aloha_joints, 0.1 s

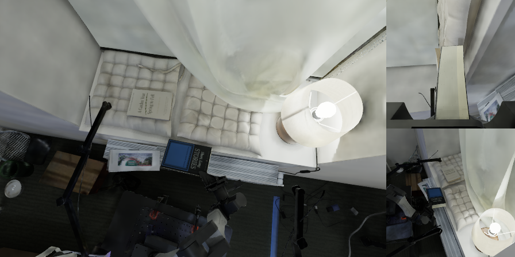R joints -36 134 57 37 -76 50, 394 -71 75, 72 68 -16, -11 -11 -99, 42. Camera 364 -45 1046, 22 8 -97, 33 -95 0
[-0.624, 2.337, 0.990, 0.641, -1.323, 0.876, 0.57]

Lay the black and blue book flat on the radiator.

[-0.632, 2.407, 0.986, 0.597, -1.465, 0.804, 0.01]
